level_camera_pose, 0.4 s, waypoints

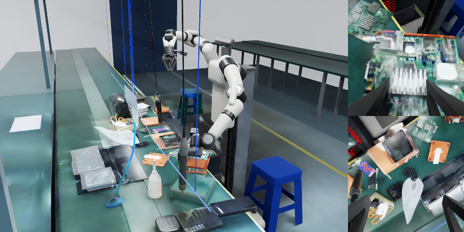R -23 376 1876, 5 98 -21, -19 -19 -96, 89. L 108 737 1443, 17 69 70, 98 -2 -22, 42. Camera 848, 0 34 94, 100 0 0
R494594719505598479481481404089 L527684611517569570598498478042

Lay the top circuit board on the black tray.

R494594719505598479481480404089 L499690633496560580600499505000
